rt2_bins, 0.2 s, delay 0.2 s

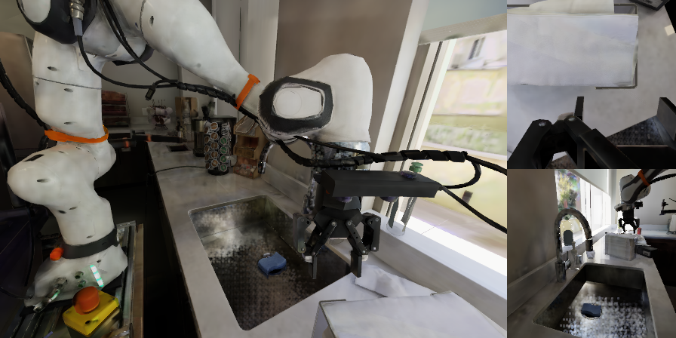R 429 -445 220, -11 -28 -96, -93 38 -1, 72. Camera 179 -613 490, 43 84 -33, 89 -44 5

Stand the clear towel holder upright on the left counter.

0 126 129 106 150 120 130 46
